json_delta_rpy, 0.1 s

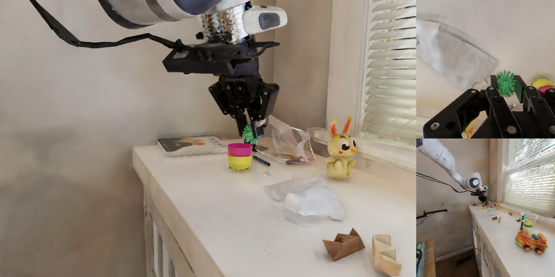R 681 82 125, 34 4 -94, -10 99 1, 28. Camera 217 -352 238, 63 75 -20, 77 -64 0

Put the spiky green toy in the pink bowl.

{"arm": {"position": {"x": 9.0, "y": 11.5, "z": 0.3}, "grip": 0.00}}
